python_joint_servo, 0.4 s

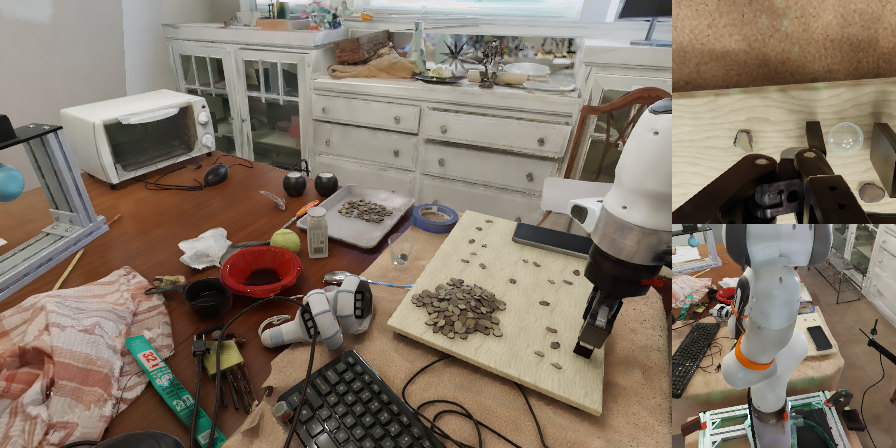R joints 21 -12 -29 -175 -25 164 21, 289 -5 57, 0 -1 -100, 9 100 -1, 31. Camera 382 535 501, 46 -73 -51, -85 -53 0
arm.servo_j([0.360, -0.213, -0.513, -3.057, -0.435, 2.858, 0.369])
arm.gripper.move(0.031)

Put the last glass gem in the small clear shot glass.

arm.servo_j([0.385, -0.205, -0.538, -3.055, -0.408, 2.862, 0.343])
arm.gripper.move(0.000)
